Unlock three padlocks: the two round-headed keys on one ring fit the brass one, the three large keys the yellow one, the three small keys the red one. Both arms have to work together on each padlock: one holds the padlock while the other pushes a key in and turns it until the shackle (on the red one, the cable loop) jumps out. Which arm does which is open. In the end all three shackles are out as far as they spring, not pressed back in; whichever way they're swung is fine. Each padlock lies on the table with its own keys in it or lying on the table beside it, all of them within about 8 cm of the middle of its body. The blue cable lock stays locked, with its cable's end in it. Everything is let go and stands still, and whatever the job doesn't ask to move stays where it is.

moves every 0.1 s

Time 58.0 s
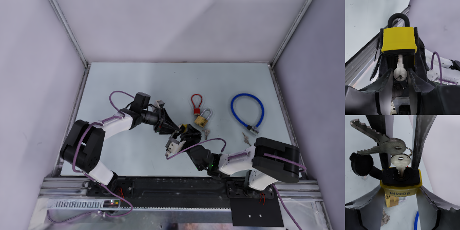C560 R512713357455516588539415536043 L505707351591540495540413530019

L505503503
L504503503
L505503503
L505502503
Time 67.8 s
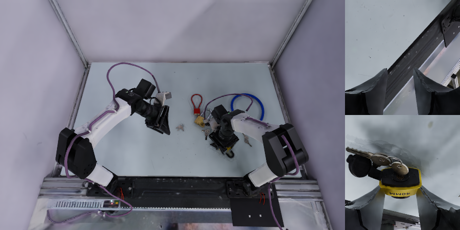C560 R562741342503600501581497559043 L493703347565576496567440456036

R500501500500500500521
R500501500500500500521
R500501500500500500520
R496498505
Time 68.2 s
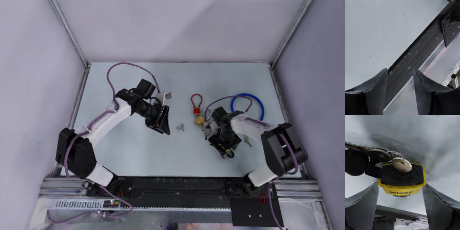C560 R564742339506600497581497559063 L493703347565576496567440456036

R493496510504500503500
R493496510504500503500
R493496510504500503500
R493492510504500503500
R494488509504500503500
R494478508503500503500
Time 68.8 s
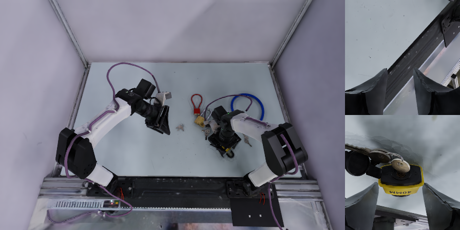C560 R563741340505600499581497559063 L493703347565576496567440456036

R496469505502500502500
R499463504
R502462501
R515470507497503500500
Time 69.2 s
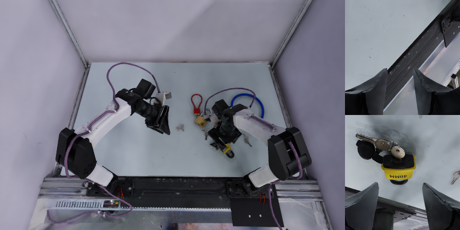C560 R562732344503600503581496559063 L493703347565576496567440456036

R526478515496505499500
R531485519495505499500
R532492522494504499500
R532497523494502498500
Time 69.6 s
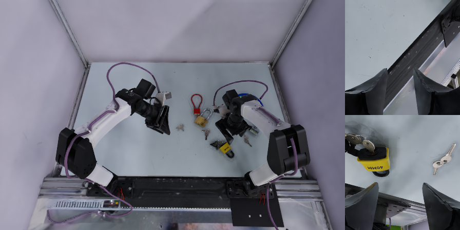C560 R571727351504600500586497552063 L493703347565576496567440456036

R534498526494502499500
R525498520496501499500
R525502520496501499500
R523504517496500499500
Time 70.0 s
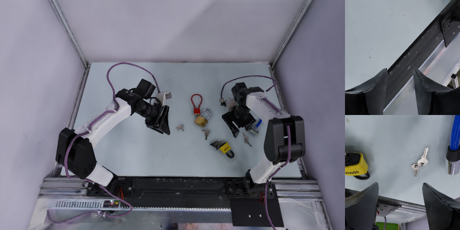C560 R578728358504600498588497548063 L493703347565576496567440456036

R524507519496501499500
R519505513497501499500
R514507510498500499463
R510509508499499500463
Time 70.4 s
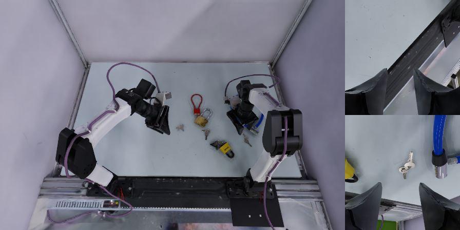C560 R584730362505600494589499546040 L493703347565576496567440456036

R510511509499500500473
R510512510
R508509510
R505508509
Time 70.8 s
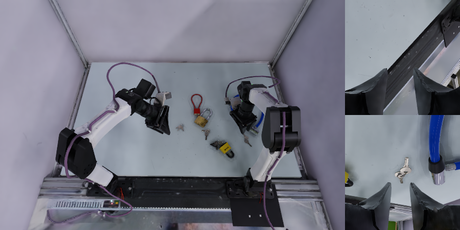C560 R586733363505600492589500545026 L493703347565576496567440456036

R504508507
R504509506
R504511504
R503511501
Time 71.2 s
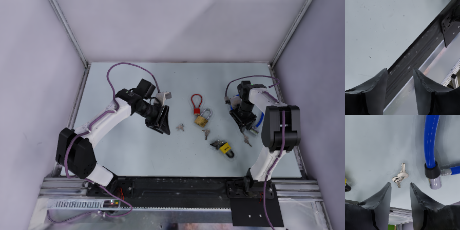C560 R586735365505600494589499546026 L493703347565576496567440456036

R503509499
R504508497
R504507495
R504507495
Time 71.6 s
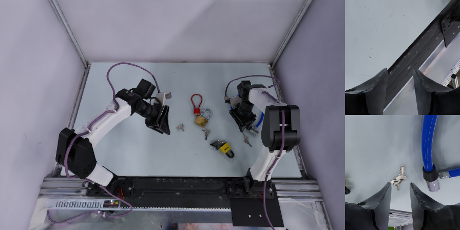C560 R586735366505600495589498546026 L493703347565576496567440456036

R504507494
R503506495
R502504497
R501501499
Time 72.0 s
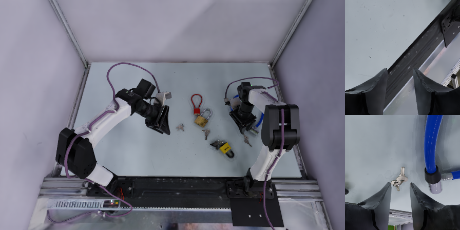C560 R586737365505600493589499546026 L493703347565576496567440456036

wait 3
R502504500
R503508500500501500500
R503511500
R501512501
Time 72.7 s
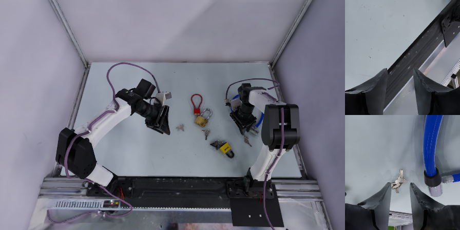C560 R587739364505600492589499545026 L493703347565576496567440456036

R500510502
R500508502
R500506502
R500506502
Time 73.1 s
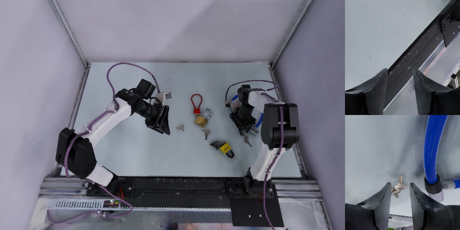C560 R587741364505600493589499545026 L493703347565576496567440456036

R499507502
R499508501
R499508501
R500505501
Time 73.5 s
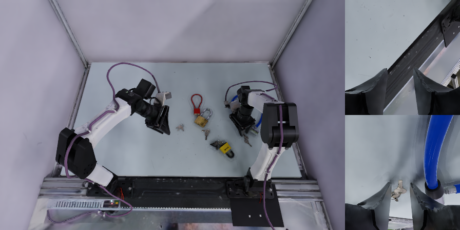C560 R587743364505600493589499545026 L493703347565576496567440456036

R500504501
R500504501
R499504501
R499504501
R499504501
R499504501
R500504501
R500504501
R499504501
R499504501
R499504501
R500504501
R500503501500500500474
R500502501500500500474
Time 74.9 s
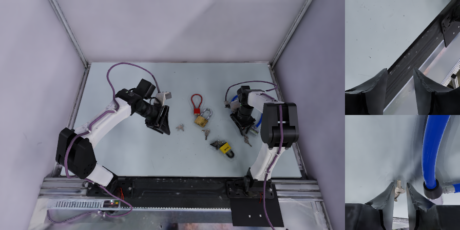C560 R588743364506600493589498546011 L493703347565576496567440456036

R499502500500501501484
R498502500500501501495
R498502500500500501495
R498502500500501501495
R498502500
R498502500
R498502500
R498502500
R498502500
R498502500
R498502500
R498502500
R498502500
R498493500503500502495 L502499501506498501500
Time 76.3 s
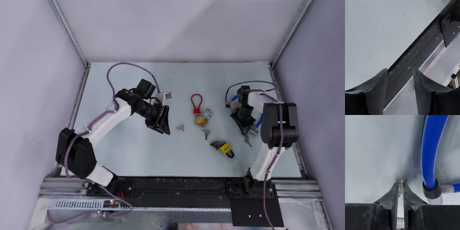C560 R588743365506600493589498546006 L493703347565576496567440456036

R498484500505500503495 L504497503513496502500
R491469502510502506495 L507494506526492504500
R484453505514504508495 L511488510537489505500
R472440510518508509495 L513485516544486506500
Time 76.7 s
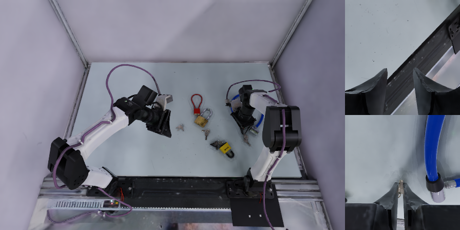C560 R586740364502600497590499544006 L494703344563577508570449450036

R463435511518511510495 L513483525548482506500
R448437511516515510495 L513484532549479506500
R438439514515517511495 L511484535550478505500
R434439515516520511495 L510480536551477504500
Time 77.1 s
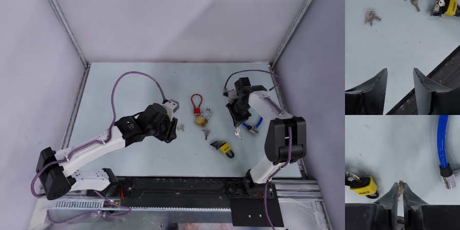C560 R572725369493599515594501533006 L499702345556568547576480439036

R435437515516523512495 L509474537552476502500
R436436514517525512495 L508468535552476501500
R438434515518525512495 L506465533551477500500
R439434515518526512495 L504465531548478500500
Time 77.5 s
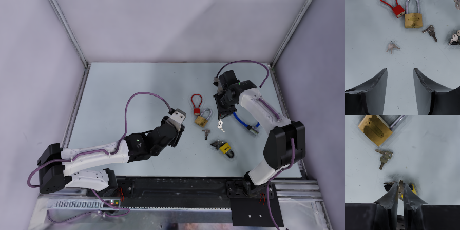C560 R550712373487595529598509517006 L504699350547543577583509445036

R441434517518526511495 L503467527544479500500
R442433518519527511495 L501468522540480499500
R443434519519527511495 L500466517536482498500
R445440518517528510495 L498466514532483496500
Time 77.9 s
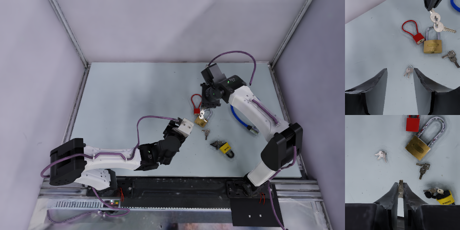C560 R530696377483587546598519500006 L507697355537514592587530461036

R448444518516528510495 L498467510528485495500
R460450516515525508495 L497468511523487495500
R472455514514522507495 L497470511520489495500
R490465510511517504495 L498471516516491495500
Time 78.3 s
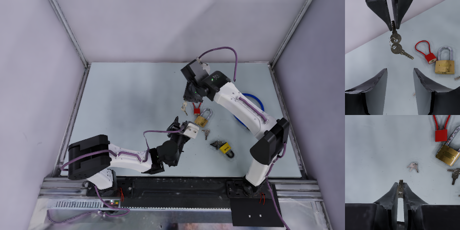C560 R514688381485581556595527486006 L509693359531496595589537473036

R502472507508512502495 L500473519513492496500
R507478504507508500495 L502474528509493496500
R507479503506505499495 L506470533506495495500
R506478503507504500495 L510472529504498495500
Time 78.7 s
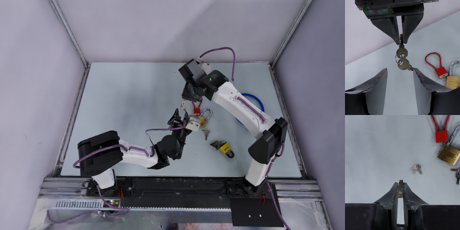C560 R514686382489580559593529479006 L509687367523486596591537483036

R505478503507503500495 L511479523503500497500
R504480503506503500495 L510491513
R503484501505501500495 L509498506
R502488499503501500495 L506500503
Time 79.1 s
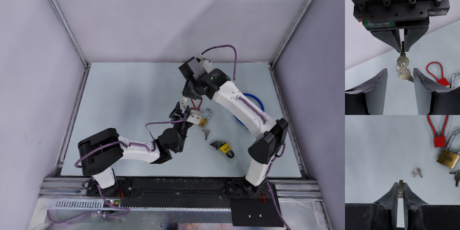C560 R514682383491577563593529478006 L511683371524484596592536483036

R502495498 L505498502
R501496498 L504497502
R500496499 L504497502
R500495499 L503498502
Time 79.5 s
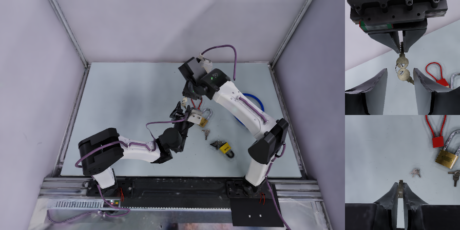C560 R515682383492577563593528478006 L511683372524484596592536483036

R500496499 L502499501
R500497499
hold
hold
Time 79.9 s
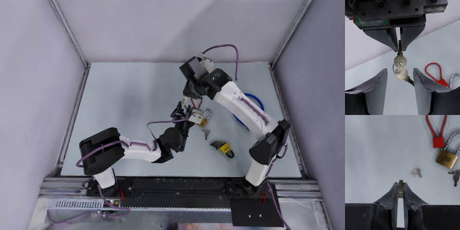C560 R515680383491576564593529478006 L512683372524484596592536483036

R498502501
R498502500
R499502501
R499502501
R499503500
R499503500
R499503500
R499503500 L499502504
R499502500 L498504507500499499500
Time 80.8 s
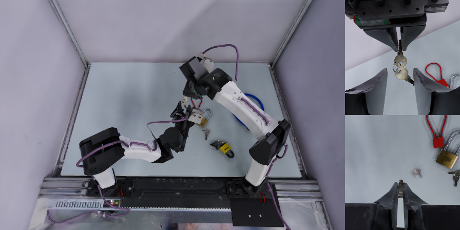C560 R515680383491576564593529478006 L512683372524484596592536484036

R499502500 L499503511
R499502500 L500501513
R499502500 L503497512
R499502500 L505496510
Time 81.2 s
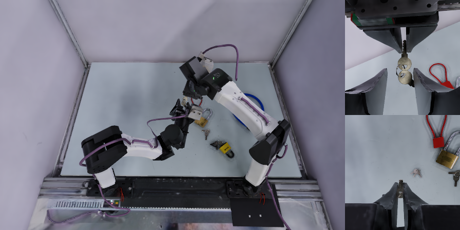C560 R515680383491576564593529478006 L511684376520484597592536487036

R499502500 L507498508
R499502500 L507499508
R499502500 L507500509500503500500
R499502500 L506500507500503500500
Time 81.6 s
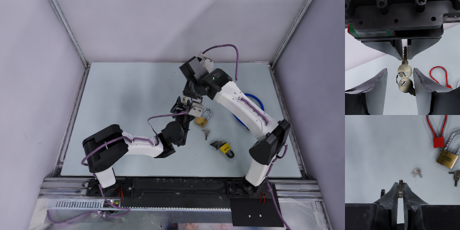C560 R515680383491576564593530478006 L511683378520484597592536487036

R499502501 L506500505500503500500
R499502501 L505501502500503500500
L505501501500503500500
L505501501500503500500
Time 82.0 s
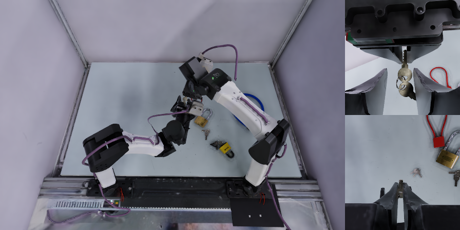C560 R515681383491577564593529478006 L512683379520484597592536487036

L505501501500503500500
L504500501
L502500500
hold
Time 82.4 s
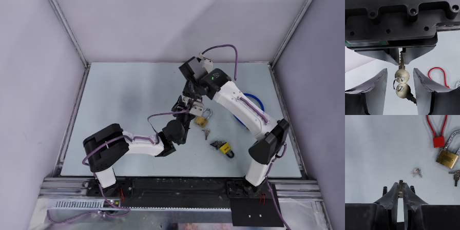C560 R515681383491577563593529478006 L513683379522484596592536485036

hold
hold
hold
hold
L499500500500500500465
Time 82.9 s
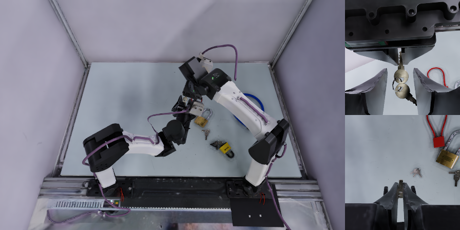C560 R515681383491577564593529478006 L513683379523484596592536484030

L499500500500500500465
L499500500500500500476
L499500500500500500481
L499500500500499500481
L499500500500499500481
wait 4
R501500500500500500519
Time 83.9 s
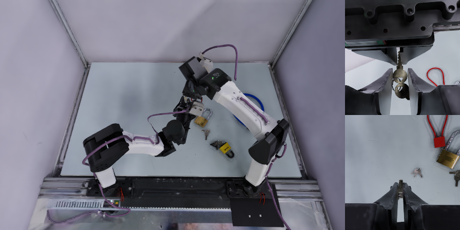C560 R514681383491577564593530478006 L513683379523484596592536484020

R501500500500500500519
R501500500500500500517
hold
hold
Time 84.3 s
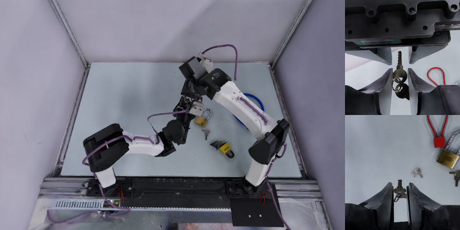C560 R514681383491577564593530478023 L513683379522484596592536484020

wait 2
R501499498
R501497497
R502490491
R504484485
R513479482
